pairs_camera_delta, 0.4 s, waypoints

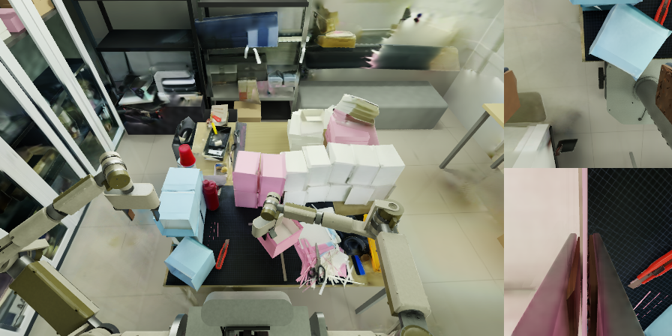R 60 316 1184, -7 68 73, -82 37 -43, 3. L -386 174 922, -1 65 76, 100 1 0, 84. Camera 1301, 0 -65 -76

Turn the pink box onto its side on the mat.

R: position x=-37 y=+44 z=+38 rotation rx=+2.8 ry=+2.9 rz=-3.1 grip=-3 | L: position x=+0 y=+0 z=+0 rotation rx=+0.0 ry=+0.1 rz=-0.1
